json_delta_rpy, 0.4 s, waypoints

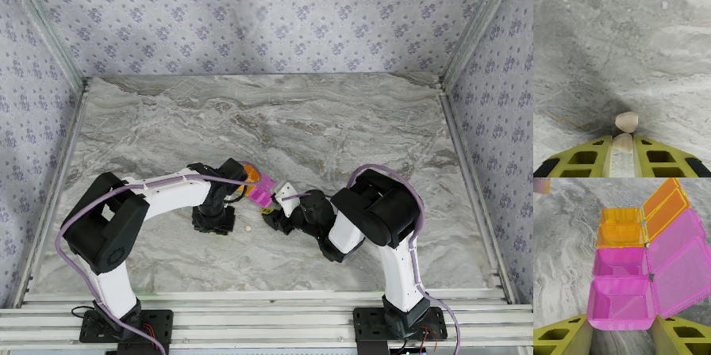R 301 -20 12, 57 71 -42, 78 -63 -1, 37. L 230 116 12, -2 1 -100, -15 -99 -1, 11. Camera -164 -15 963, 50 0 -87, -1 -100 -1

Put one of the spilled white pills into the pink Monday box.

{"right": {"position": {"x": -0.1, "y": 0.0, "z": 0.0}, "rotation": {"roll": 0.0, "pitch": -0.1, "yaw": 0.1}, "grip": 0.00}, "left": {"position": {"x": 10.8, "y": -14.5, "z": 34.5}, "rotation": {"roll": -1.7, "pitch": 2.2, "yaw": 7.2}, "grip": 0.00}}
